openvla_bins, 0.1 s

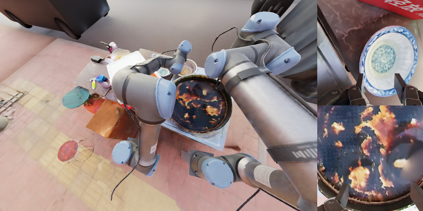R 348 -133 553, 9 40 91, 19 -90 38, 87. L 98 -347 845, -23 5 97, -62 -78 -11, 46. Camera 767, -9 -40 -91

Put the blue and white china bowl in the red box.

128 128 128 128 128 128 253 130 130 133 129 128 128 134
